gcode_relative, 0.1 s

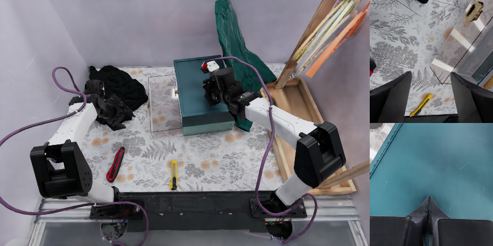R 412 -51 183, 73 44 -52, 53 -85 2, 0. L 336 283 121, 43 -18 -88, 61 -66 44, 56. Camera -129 21 853, 52 2 -85, -1 -100 -3

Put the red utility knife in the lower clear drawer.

T1 G91 G1 X0.0 Y0.0 Z0.0 A0.2 B0.0 C0.2 S0.0
T2 G91 G1 X-10.7 Y3.4 Z-0.1 A1.8 B-0.7 C-3.6 S56.5
